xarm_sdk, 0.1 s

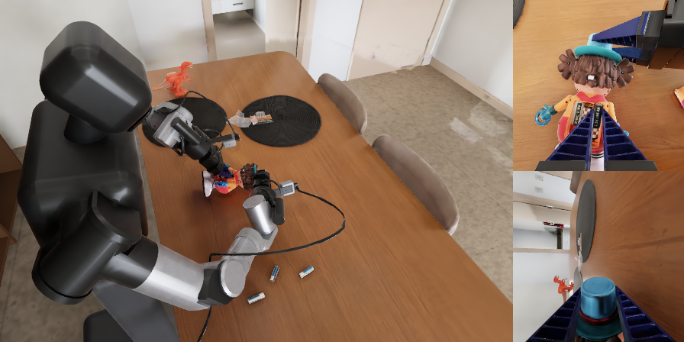R 455 169 69, 44 83 -34, 1 -38 -92, 46. L 337 198 97, 57 -12 -82, -15 -99 4, 14. Camera 147 -581 931, 24 65 -72, 93 -36 -1
right.set_servo_cartesian([455.2, 169.4, 68.8, -110.2, -10.3, -23.8])
right.set_gripper_position(377)
left.set_servo_cartesian([336.6, 197.9, 97.5, 177.1, -35.3, -6.8])
left.set_gripper_position(118)

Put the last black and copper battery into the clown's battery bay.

right.set_servo_cartesian([455.3, 169.3, 68.8, -110.2, -10.2, -23.8])
right.set_gripper_position(308)
left.set_servo_cartesian([336.3, 198.0, 97.1, 177.1, -35.2, -6.8])
left.set_gripper_position(0)
